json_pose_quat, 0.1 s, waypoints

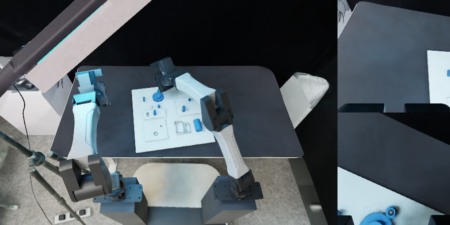R 517 61 66, 58 36 -73, 52 -85 0, 29. L 329 317 197, 70 15 -70, 21 -98 0, 0. Camera -194 41 917, 55 -1 -84, -2 -100 0
{"right": {"position": [0.517, 0.061, 0.066], "rotation": [0.101, -0.895, -0.253, -0.354], "gripper": 0.029}, "left": {"position": [0.329, 0.317, 0.197], "rotation": [0.039, -0.917, -0.098, -0.384], "gripper": 0.000}}

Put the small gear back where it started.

{"right": {"position": [0.514, 0.064, 0.063], "rotation": [0.101, -0.897, -0.255, -0.347]}, "left": {"rotation": [0.039, -0.919, -0.093, -0.382]}}
